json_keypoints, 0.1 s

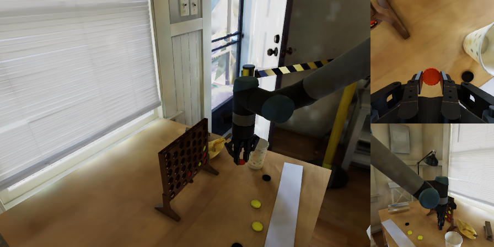R 567 -206 104, -1 0 -100, -65 -76 0, 28. Camera 402 486 633, 43 -77 -47, -88 -46 -6
{"arm": {"points": [567.7, -206.4, 224.2, 582.4, -187.9, 104.1, 551.0, -224.6, 104.3]}}

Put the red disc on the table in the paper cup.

{"arm": {"points": [553.2, -273.2, 281.3, 559.0, -265.7, 161.3, 546.0, -280.9, 161.4]}}
